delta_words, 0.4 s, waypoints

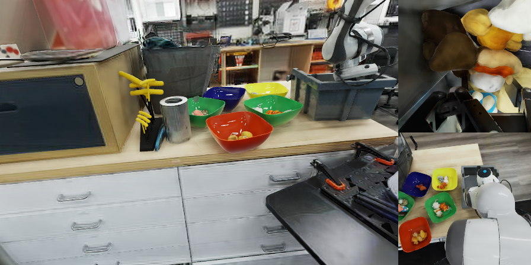R 630 362 860, 22 97 -5, -93 22 30, 50. Camera 398, -3 47 88, 100 7 0

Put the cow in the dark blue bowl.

R left 2 cw 1 tipleft 1 close 40
